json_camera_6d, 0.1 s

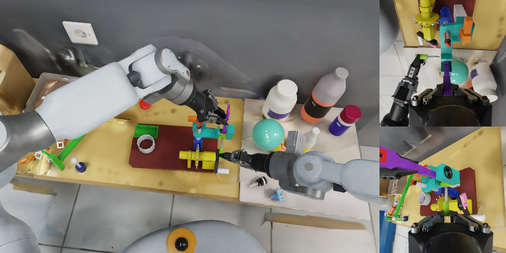R 99 90 901, -65 -5 76, 70 36 62, 12. L 104 -16 857, 65 38 66, 6 -89 44, 16. Camera 991, 0 -46 -89
{"right": {"position": [0.099, 0.090, 0.901], "rotation": [0.306, -0.930, 0.204, 0.695, 0.365, 0.619], "gripper": 0.012}, "left": {"position": [0.104, -0.016, 0.857], "rotation": [-0.760, 0.244, 0.603, 0.065, -0.894, 0.443], "gripper": 0.016}}

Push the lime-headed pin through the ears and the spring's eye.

{"right": {"position": [0.099, 0.089, 0.901], "rotation": [0.306, -0.930, 0.205, 0.695, 0.365, 0.620], "gripper": 0.000}, "left": {"position": [0.102, -0.017, 0.858], "rotation": [-0.767, 0.240, 0.595, 0.064, -0.894, 0.443], "gripper": 0.000}}
